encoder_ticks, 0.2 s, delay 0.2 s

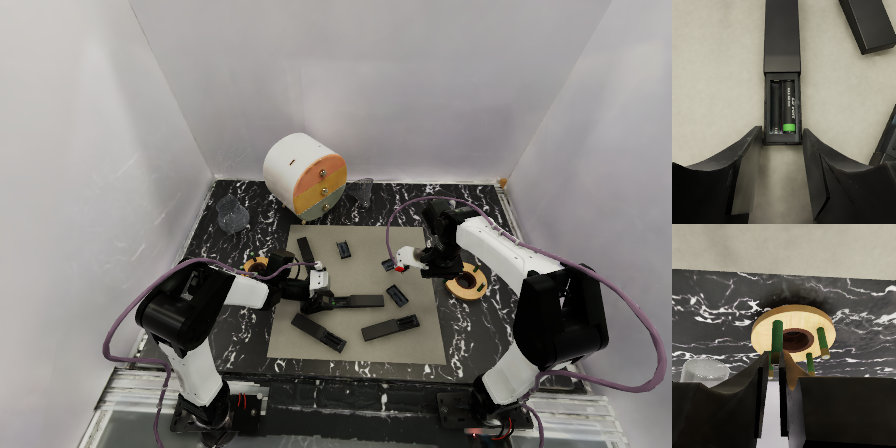R joints 14 97 73 -64 1 -78, 302 -273 104, 4 -2 -100, 100 3 4, 9. L joints -24 107 39 21 56 42, 271 45 22, 1 -91 -41, -100 -1 -1, 33. Camera -81 8 817, 62 2 -78, -1 -100 -3
2204,3156,2882,1316,2058,1161,9,1774,3264,2488,2291,2686,2522,33

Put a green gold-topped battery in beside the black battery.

2235,3133,2863,1358,1856,1212,0,1774,3264,2488,2291,2686,2522,18
